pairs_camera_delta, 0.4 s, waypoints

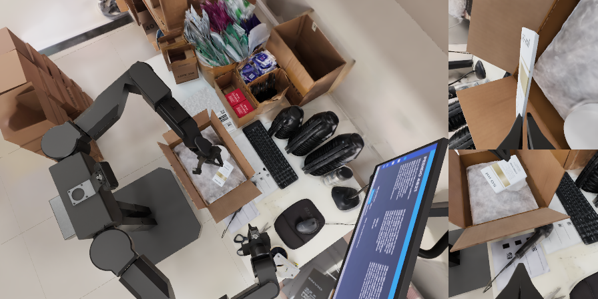R 97 293 1009, -20 -57 79, 97 -24 7, 0. L -15 63 1140, 62 57 54, -65 -1 76, 4. Camera 1331, 0 -26 -96

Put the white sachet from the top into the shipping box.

R: position x=+0 y=+0 z=+0 rotation rx=-0.1 ry=+0.0 rz=-0.1 | L: position x=+3 y=+26 z=+65 rotation rx=-0.6 ry=-1.4 rz=+0.1 grip=-4
